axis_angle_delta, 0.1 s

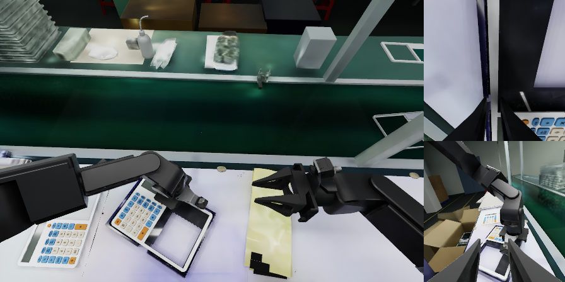R 323 -76 270, 0 100 0, 98 0 -17, 33. L 373 127 37, 0 0 -100, -89 47 0, 16. Base. Camera 220 23 651, 50 -1 -86, 0 -100 1

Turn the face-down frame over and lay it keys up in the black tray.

right position: 0.0 0.0 0.0; rotation: 0.73 -0.43 0.53 0.1; gripper: 3.4
left position: -0.2 0.0 0.1; rotation: 0.34 0.89 0.32 0.6; gripper: 1.6
base: 0.0 0.0 0.0
